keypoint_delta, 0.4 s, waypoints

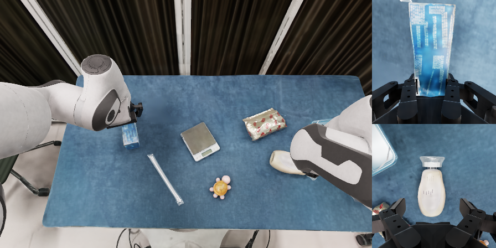R 362 720 199, 0 100 0, -34 0 -94, 85. L -221 780 355, -2 100 1, -97 -1 -25, 35. Camera 851, -1 92 40, 100 2 0

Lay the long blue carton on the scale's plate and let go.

R499500501504500502500500494 L502476495538502504471500487
